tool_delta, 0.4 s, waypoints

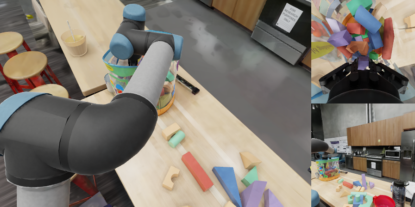R -105 616 663, -13 99 6, 16 8 -98, 29. Camera 790, 0 78 62, 100 0 0

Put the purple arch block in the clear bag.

R500500501500500500527
